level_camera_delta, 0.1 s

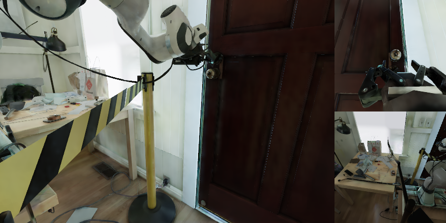R 196 9 876, 56 56 61, -74 1 67, 88. Camera 325, 0 28 96, 100 1 0

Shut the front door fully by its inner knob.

done
